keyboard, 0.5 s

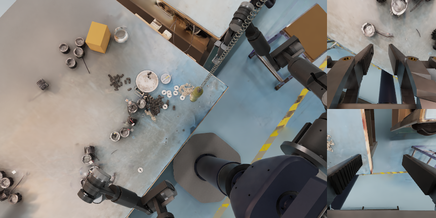R 303 1261 433, 5 100 -3, 66 -1 75, 74. L -228 1213 -182, 3 100 -6, 7 6 100, 30. Camera 1376, 1 99 14, 100 -1 0

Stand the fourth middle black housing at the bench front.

L> d56 f21 w109 i2 e22 j4 z4
